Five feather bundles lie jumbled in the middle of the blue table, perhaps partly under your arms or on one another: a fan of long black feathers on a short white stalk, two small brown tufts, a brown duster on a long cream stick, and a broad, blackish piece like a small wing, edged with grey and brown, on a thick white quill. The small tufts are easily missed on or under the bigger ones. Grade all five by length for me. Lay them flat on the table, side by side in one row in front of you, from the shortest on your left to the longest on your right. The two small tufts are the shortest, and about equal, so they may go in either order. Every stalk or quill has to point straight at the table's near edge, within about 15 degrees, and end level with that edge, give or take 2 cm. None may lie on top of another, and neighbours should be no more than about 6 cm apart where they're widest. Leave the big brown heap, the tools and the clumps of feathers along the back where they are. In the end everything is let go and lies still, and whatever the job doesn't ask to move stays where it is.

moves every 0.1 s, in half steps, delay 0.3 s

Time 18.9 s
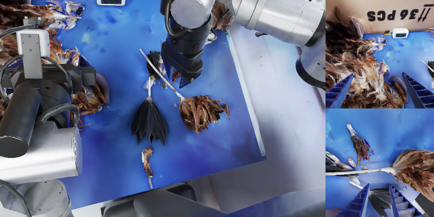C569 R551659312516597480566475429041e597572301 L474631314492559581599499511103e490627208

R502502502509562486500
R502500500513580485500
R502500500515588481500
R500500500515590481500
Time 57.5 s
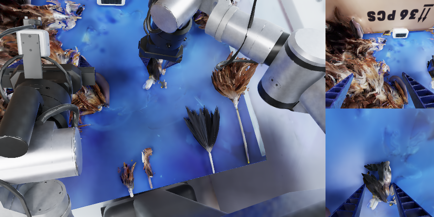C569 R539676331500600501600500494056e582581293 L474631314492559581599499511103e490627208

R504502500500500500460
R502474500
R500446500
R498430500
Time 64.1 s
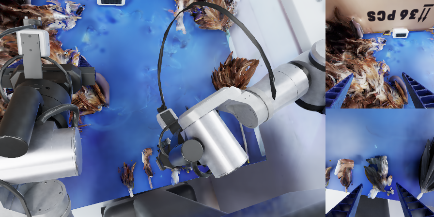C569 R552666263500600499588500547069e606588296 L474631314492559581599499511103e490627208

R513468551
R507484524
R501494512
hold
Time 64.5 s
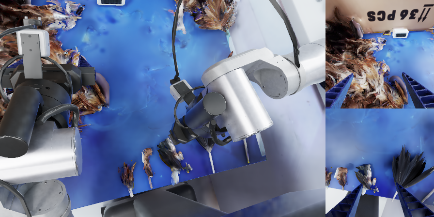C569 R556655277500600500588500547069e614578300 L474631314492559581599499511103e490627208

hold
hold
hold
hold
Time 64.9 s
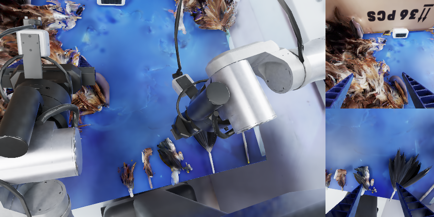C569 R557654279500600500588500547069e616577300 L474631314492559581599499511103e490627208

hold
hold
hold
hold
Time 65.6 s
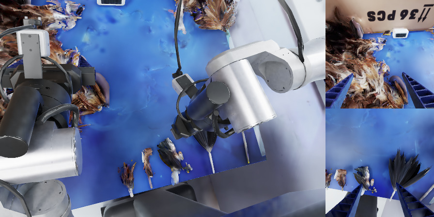C569 R557654279500600500588500547069e616576300 L474631314492559581599499511103e490627208

done
